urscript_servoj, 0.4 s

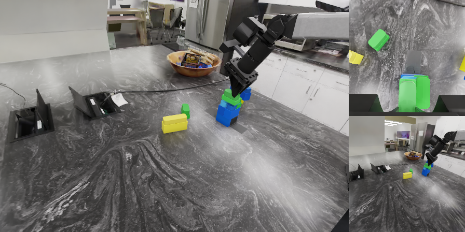R joints -7 109 102 -55 5 6, 426 -65 148, 44 -14 -88, -26 -96 2, 23. Camera 298 563 454, 43 -69 -58, -83 -56 5
servoj([-0.1301, 1.9052, 1.7777, -0.9638, 0.0825, 0.1092])
rq_move(175)

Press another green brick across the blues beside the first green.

servoj([-0.1395, 1.9188, 1.7202, -0.8905, 0.0610, 0.1031])
rq_move(255)
